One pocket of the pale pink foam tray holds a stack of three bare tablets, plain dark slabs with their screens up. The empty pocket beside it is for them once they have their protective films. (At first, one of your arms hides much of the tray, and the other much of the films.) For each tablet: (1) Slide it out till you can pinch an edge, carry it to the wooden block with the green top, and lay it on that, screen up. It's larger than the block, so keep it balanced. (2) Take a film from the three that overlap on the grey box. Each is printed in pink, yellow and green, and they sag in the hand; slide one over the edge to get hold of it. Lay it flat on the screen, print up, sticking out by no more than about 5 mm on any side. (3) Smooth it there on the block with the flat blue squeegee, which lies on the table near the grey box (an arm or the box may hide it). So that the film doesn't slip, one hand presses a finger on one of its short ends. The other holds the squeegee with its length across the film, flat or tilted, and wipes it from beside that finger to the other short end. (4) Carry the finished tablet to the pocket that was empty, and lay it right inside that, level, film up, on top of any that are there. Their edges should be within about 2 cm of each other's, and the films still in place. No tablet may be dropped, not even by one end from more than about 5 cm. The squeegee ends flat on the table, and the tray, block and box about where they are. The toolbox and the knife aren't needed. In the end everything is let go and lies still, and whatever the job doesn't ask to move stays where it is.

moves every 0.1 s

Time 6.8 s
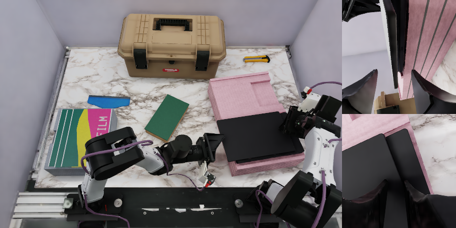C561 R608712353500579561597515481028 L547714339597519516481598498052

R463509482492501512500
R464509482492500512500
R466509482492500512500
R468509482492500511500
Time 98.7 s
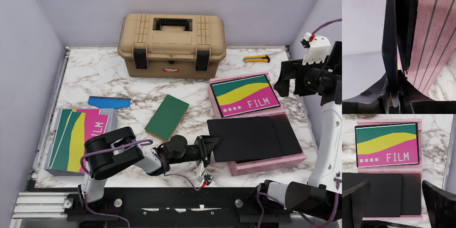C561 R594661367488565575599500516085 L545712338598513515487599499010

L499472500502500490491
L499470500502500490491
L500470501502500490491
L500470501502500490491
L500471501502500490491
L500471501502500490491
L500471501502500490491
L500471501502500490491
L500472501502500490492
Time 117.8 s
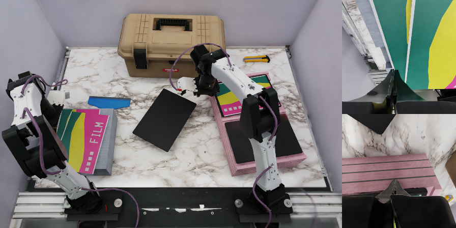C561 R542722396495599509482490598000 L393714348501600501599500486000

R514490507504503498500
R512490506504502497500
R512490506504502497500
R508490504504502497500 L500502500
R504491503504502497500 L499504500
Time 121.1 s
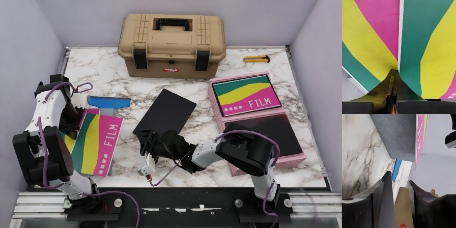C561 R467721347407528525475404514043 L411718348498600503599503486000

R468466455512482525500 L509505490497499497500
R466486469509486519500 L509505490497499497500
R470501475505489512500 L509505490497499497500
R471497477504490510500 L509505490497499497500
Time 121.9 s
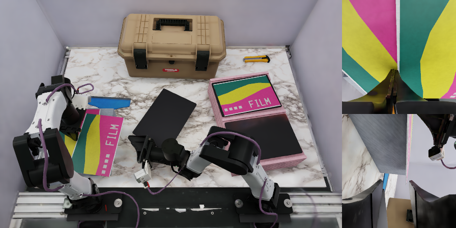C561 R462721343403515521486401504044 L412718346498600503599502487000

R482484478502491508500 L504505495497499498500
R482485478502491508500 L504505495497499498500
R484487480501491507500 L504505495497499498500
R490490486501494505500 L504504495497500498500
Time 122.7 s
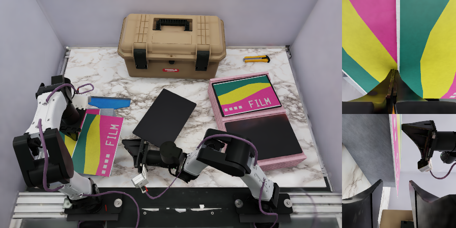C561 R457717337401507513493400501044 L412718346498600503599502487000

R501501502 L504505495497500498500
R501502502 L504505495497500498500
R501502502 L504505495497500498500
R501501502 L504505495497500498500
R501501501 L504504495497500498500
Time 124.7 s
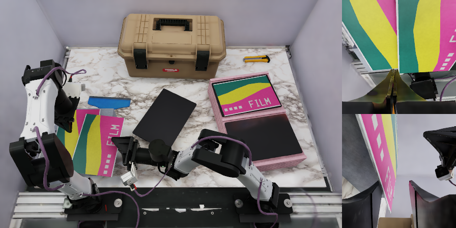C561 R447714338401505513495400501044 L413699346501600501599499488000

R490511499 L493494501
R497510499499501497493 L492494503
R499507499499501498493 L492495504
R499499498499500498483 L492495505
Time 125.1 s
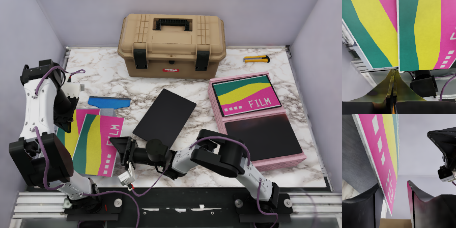C561 R446715339401507513494400502037 L413698346501600501599499488000

R499493498499500499488 L494497503
R500487497500500499481 L496498505500503501514
R500478498500500501488 L498498507500506501508
R500475498501500502485 L499495515501512502519
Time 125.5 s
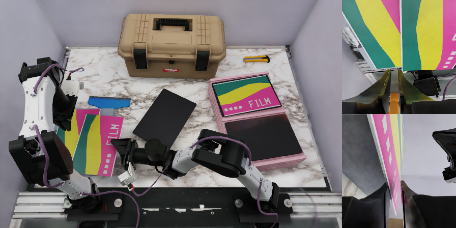C561 R446716339401510513490400503015 L411698348501600502599499484010

R500477498501500503492 L500493523502518502510
R500485498501500502487 L503491529503524502526
R500491498501500501492 L504491532503528502518
R500491498 L506492532503529503529
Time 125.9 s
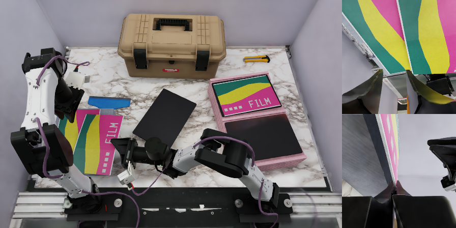C561 R446713339401509513491400503002 L412695356500600505593502464037

R500489497 L506492531503530503517
R501482498 L508494532503530503526
R502477498 L508496532502530503515
R512473502501502501500 L510500533502530503521
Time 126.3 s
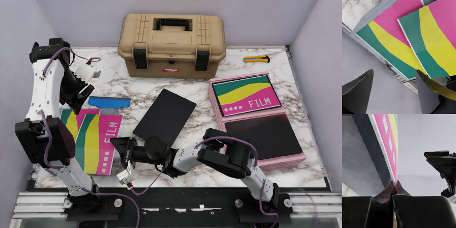C561 R446710338401508513492400503002 L414693366500600509580505440066

R521473506500503500500 L511504534501530503511
R534482513499506498500 L512507530501527503514
R541493519499507496500 L511508529501525503508
R546504526498509495500 L510509526502522503506
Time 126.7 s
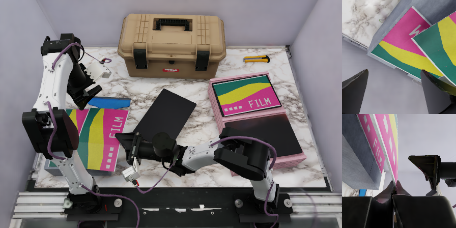C561 R454701340402508516493400502002 L417695374500600507562506422081

R536509523498508495500 L507505522503516502500
R536509521499508496500 L508507523503515502500
R536506519499508496500 L510509524503516502500
R544506521499509496500 L513512527503518502500
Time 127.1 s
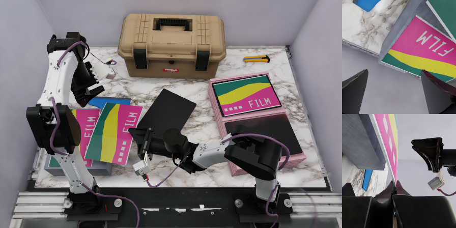C561 R465703345404512523488401505002 L418698379500600507550506413081

R537502521499508497500 L512511523502515502500
R537501521500508497500 L512513523503515501500
R537504520499507496500 L512513524503516501500
R544508521498508495500 L514516526503518501500
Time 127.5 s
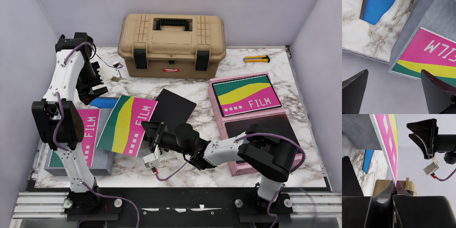C561 R476702352406514532487401507002 L421702384500600507537506407081

R536507518499507496500 L513515522502515501500
R536506517499507496500 L515517523502515501500
R536507516499506495500 L515516523503516501500
R543510519498507494500 L517518526503518501500
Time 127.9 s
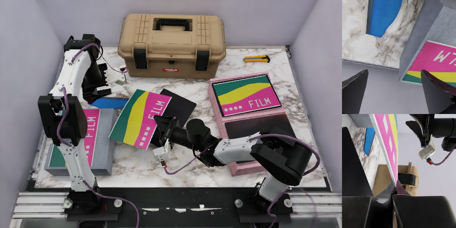C561 R487701358410516540486401509002 L424708388500600506523505403081

R536508516499505495500 L515515522503515501500
R534511514499504495500 L517519522502516501500
R534515512499504493500 L518522522502516501500
R533518511498503493500 L517521521502516501500
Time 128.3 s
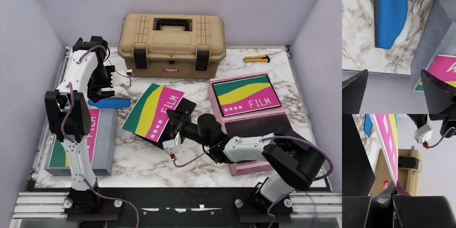C561 R496701363413519546485402511002 L427713393500600505510505401081

R529522510498503492500 L518528520502515501500
R520527506498501492500 L516531518503514500500
R512527501498499493500 L512525513503510500500
R507530498498498493500 L509530506501507500500
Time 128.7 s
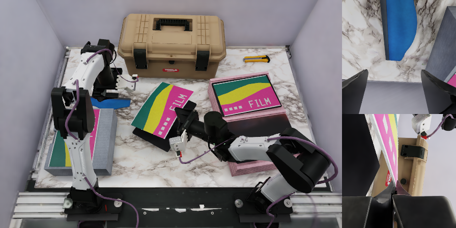C561 R504704367417523550482403513002 L431719398501600506497506400081

R503532498497498494500 L508530502500505500500
R502534498497498493500 L507531501500504500500
R502529498498498495500 L507527500
R502521498500498497500 L507524500
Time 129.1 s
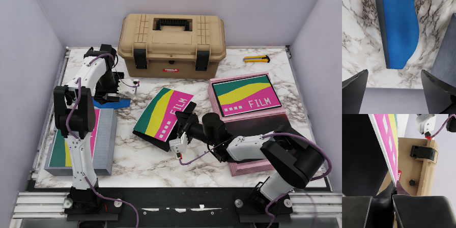C561 R504711367418529549477404517002 L431727398501600506494506400081

R501516498501498498500 L507521499
R501515499 L506519498
R501514499 L506519498
R501514498 L506519497
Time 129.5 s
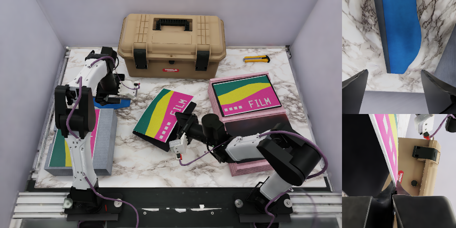C561 R504712367418529549477404517002 L431730399501600507493507401081

R502514498 L506519497
R502514498 L506518496
R502513498 L506516496
R501512498 L506513496
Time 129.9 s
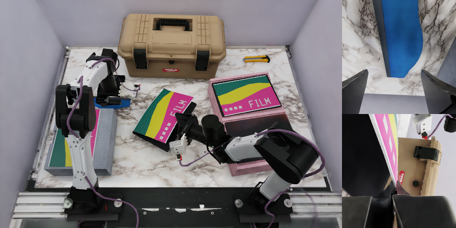C561 R504714367418529549477404517002 L431732399501600508493508401081

R501510498 L506511495
R501510498 L506510495
R502510498 L506510494
R502510498 L505508495
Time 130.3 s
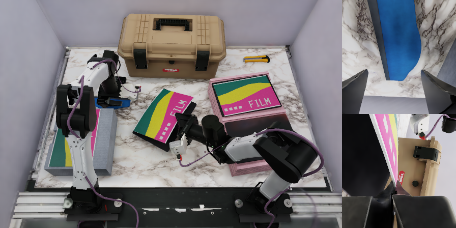C561 R504714367418529549476404516002 L432734398501600507492507401081

R502510498 L503504498
R501505499
hold
R500498501
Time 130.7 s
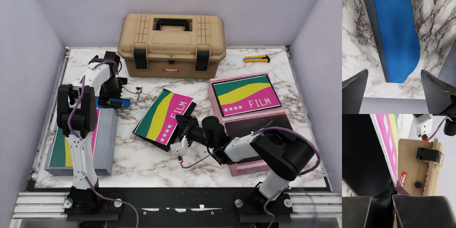C561 R505716366417529548475404515002 L433735398501600507491507401081

hold
hold
hold
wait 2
R500500500499500500514
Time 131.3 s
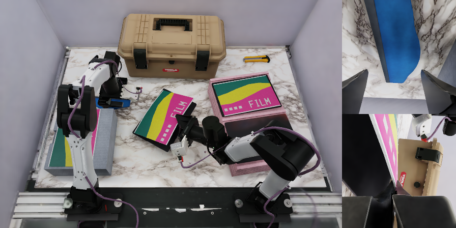C561 R505716366417529548475404515002 L433735398501600507491507401081

R500500500499500500512
R500500500499500500510
hold
hold
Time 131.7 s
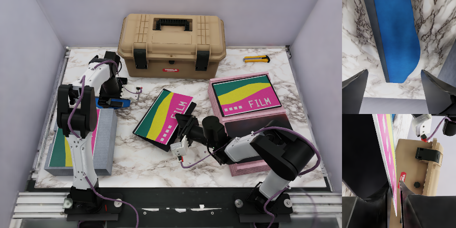C561 R505716366417529548475404515013 L433735398501600507492507401081

hold
R500500500499500500522
R500500500499500500522
R500500500500500500539
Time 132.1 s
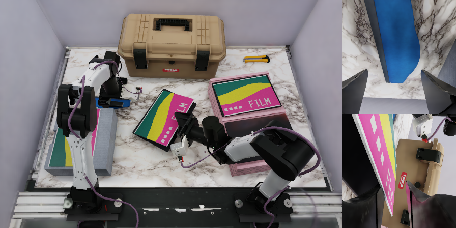C561 R505716366417530548475404515034 L433735398501600507492507401081

R499499500500500500524
R499498500500500500539
R499498500500500500524
R512495493500500500517
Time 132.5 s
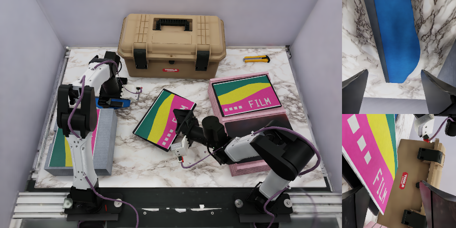C561 R505717366417530547474405516078 L433735398501600507492507401081

R525492486
R524492486
R518486485
R508480486499500498500
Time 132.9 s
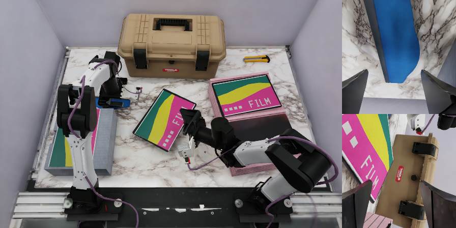C561 R511712364417527549477404515079 L433735398501600507492507401081

R494490478496502494476 L500503498
R482499471495504492476 L500506497
R473514469492505490481 L500508496
R472522473491508488474 L500507500
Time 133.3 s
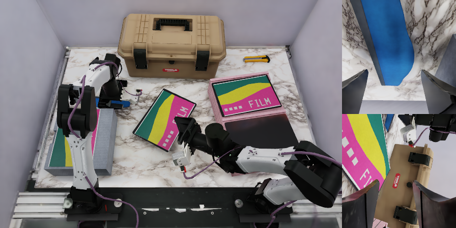C561 R504707353417532545473405516053 L433737396501600504492504400081

R475520480492512488475 L500505504
R475519482493513489482 L500504505
R483516488495512491500 L500503504
R488518494497512492482 L500504504
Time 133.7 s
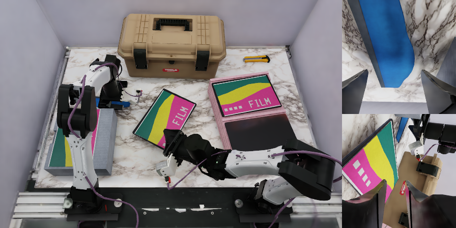C561 R495711345422542547466409524029 L433738396501600505492505400081

R490519499498511494481 L500504504
R487518499498509495486 L501505504
R487514497499507496500 L501505504
R490510500500505498493 L501505504
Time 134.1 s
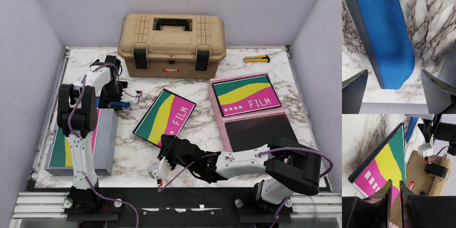C561 R491716344427547550462412528012 L433739396501600505492505400081

R492508503501505499493 L500504504
R493509505501504499500 L500504504
R492508505501503500500 L500504504
R490504505502502502500 L500504504
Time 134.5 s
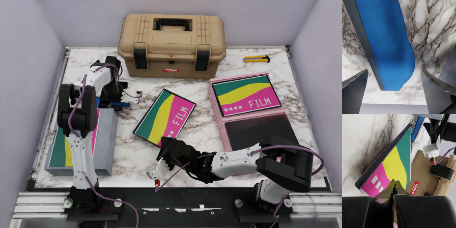C561 R491721345430550551460414530003 L433740396501600505492505400081

R490501505502502503500 L500504504
R490499505502502504496 L500504504
R491498504502502504500 L500505504
R492496504502502504500 L501504504
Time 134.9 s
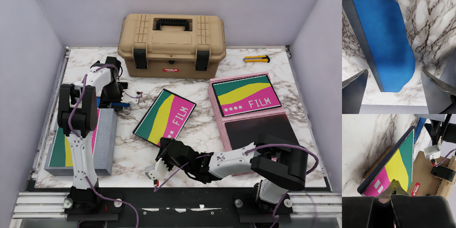C561 R490723345430550551460414530000 L433740396501600505492505400081

R493495504502502503500 L501504504
R493495503502502503500 L501503504
R493495503502502503500 L500503504
R494496503502502503500 L500504504
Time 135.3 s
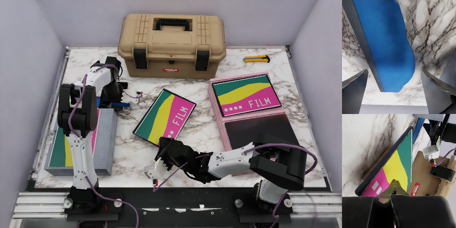C561 R489722345430549551461413530000 L433740396501600505492505400081

R495497503502501502500 L500503504
R497497501 L500503503
R498497500 L500504502
R499498499 L500504502
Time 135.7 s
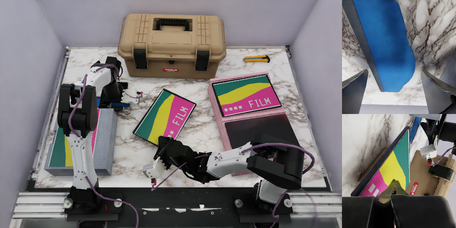C561 R488721346429547553463412529000 L433740396500600505492505400081

L501503502
L501503502
L501504502
L501504502
L501503502
L501504501
L501504499501500499491
L501504496501500499491
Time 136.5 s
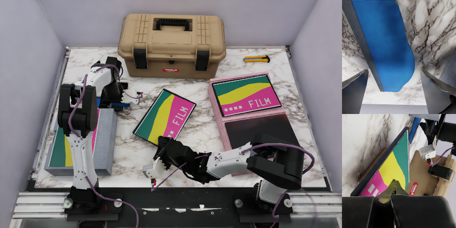C561 R488721346429547553463412529000 L433740395500600505492505400077

L501504496501500499486
L501503497502501499492
L501503497501501499489
L502503499502501499494
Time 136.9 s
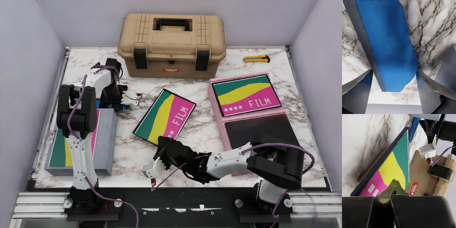C561 R488721346429547553463412529000 L432740394500600505492505400066

R502505498500499500500 L501503499501501499482
R504510496500497500500 L501503499501501499482
R504513496 L501503499500501499483
R505518496500497499500 L501503499
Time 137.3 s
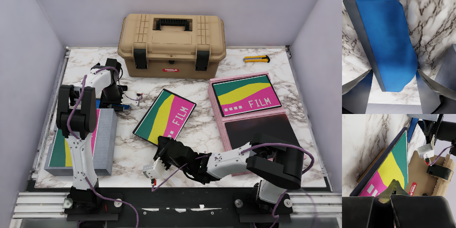C561 R488721346428546553464411528000 L432740394500600506492506400066

R505520496 L503488504
R505519497 L504473509
R504516497 L509458514
R504515498 L513444517502500498490
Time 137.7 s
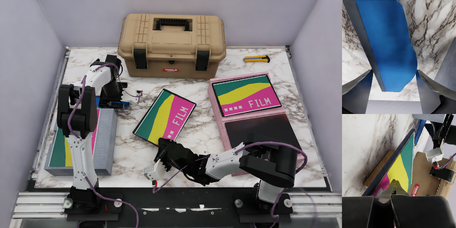C561 R488725346428546552463411528000 L433735397500600506492506401066

R504514498 L522438510503500498490
R505513497 L530439500502500498490
R505512497 L539439491502499498490
R505511497 L543434488503498498490
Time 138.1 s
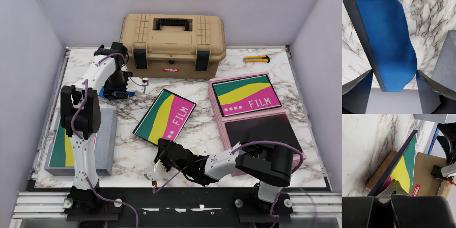C561 R488726346428546552463411527000 L442722399500600508491508401066

R505510497 L540434486505490497490
R506510497 L536435484506483496490
R506510497 L528445478505470494490
R506510497 L524452473504459493490
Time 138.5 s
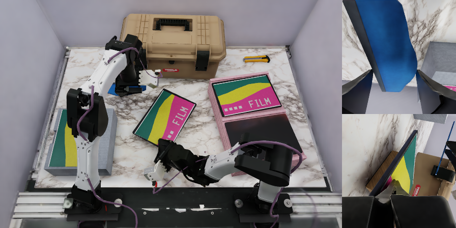C561 R488727345428545552464411527000 L454712397502599510500510401066

R505509498 L521460470504447492490
R503505499 L521465469504440491490
R502505499 L524468471505435490490
R502505498 L527470472505432489490
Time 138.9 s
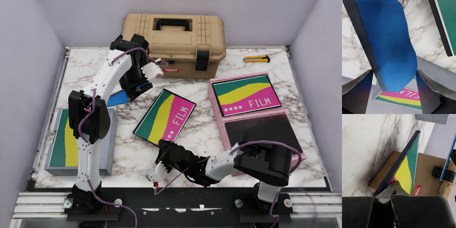C561 R489728345427545552463411527000 L461708388502600509555507416066

R502505498 L530474474505431489490
R502505498 L531478475504430489490
R502505499 L533484477503430489490
R502505499 L534488481503430489490
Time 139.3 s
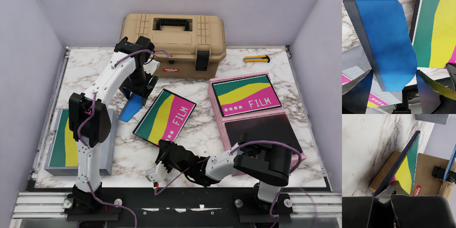C561 R489728345427545551463411527000 L470707380502600509594501465066

R502504499 L534490486504430488490
R502504499 L534491491505430488490
R501504499 L534492496506430488490
R501504499 L535493501506430488490
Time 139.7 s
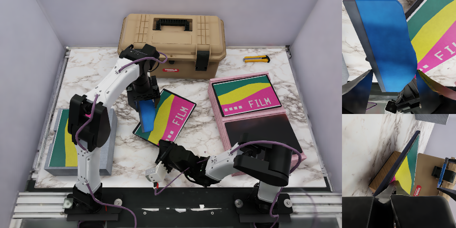C561 R489728345427545551463411527000 L477710375502600507598497520066

R501504499 L532496503506433488490
R501504499 L530497503506436489490
R501504499 L524499501506446490490
R501504499 L521498500507455491490
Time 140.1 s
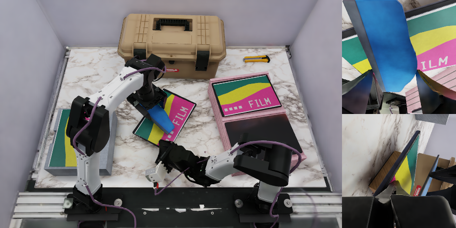C561 R489728345427545551463411527000 L485716373502600507570493571066

R501504499 L516500496508469492490
R501504499 L513501494508479494490
R501504499 L510501493508488495490
R501503499 L510500494509493496490
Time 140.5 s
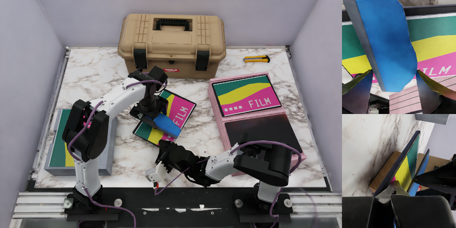C561 R489728345427545551463411527000 L488723366503600508550492586066

R501503499 L508498496509496496490
R501503499 L507496498509497497490
R501503499 L506491503509498497490
R502503500 L505488505508498497490
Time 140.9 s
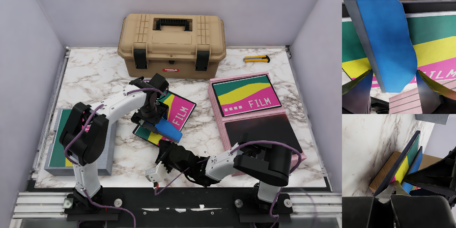C561 R489728345427545551463411527000 L489726363504599509548490587066

R502503500 L504489505507499498490
R501503500 L504489505506500498490
R501503499 L504489505506500498490
R501503499 L504489505505500498490
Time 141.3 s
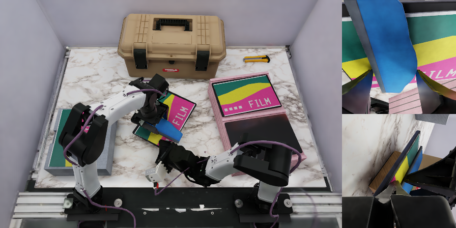C561 R489728345427545551463411527000 L489726363504599510548489587066

R501502499 L504489505505500498490
R501502499 L504489505505500498490
R501502499 L501490504504500499490
R501502500 L498492503
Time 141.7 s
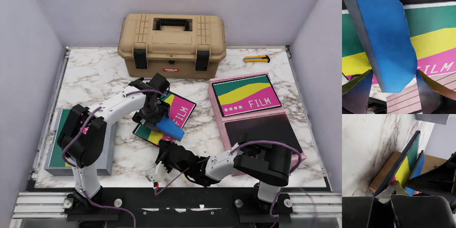C561 R489728345427545551463411527000 L491724364506599515548484587066

R501502500 L498496501
R501502500 L498500500
R501502499 L498502499
R501502499
R501502499
R501502499 L500502499
R501502500 L500505499
R501502500 L499510497
R501502500 L498514496
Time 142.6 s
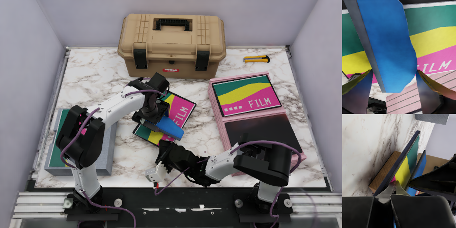C561 R489728345427545551463411527000 L490724364506599515547484587066

R501502499 L497519495
R501502499 L498518497
R501502499 L500513500
R501502500 L500513499
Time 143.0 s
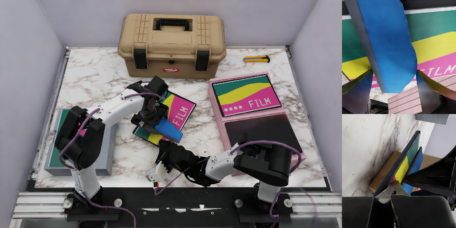C561 R489728345427545551463411527000 L489725363506599516547483587066

R501502499 L505512509501500499490
R501502499 L510511519503500499490
R501502499 L515510528503500499490
R501502500 L521509537504500498490
